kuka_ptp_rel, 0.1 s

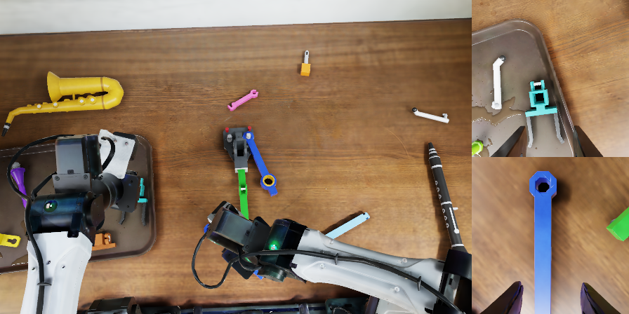R joints 64 85 49 -37 5 19, 144 21 77, 19 22 -96, 72 -70 -2, 40. L joints 2 62 51 -50 7 14, 265 237 173, 47 -10 -87, -23 -97 -1, 31. Camera 27 35 890, 36 -1 -93, -4 -100 0

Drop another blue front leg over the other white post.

R: PTP_REL {A1 -0.03, A2 0.00, A3 -0.11, A4 0.14, A5 -0.06, A6 -0.07}
R: GRIP(39.8)
L: GRIP(31.5)
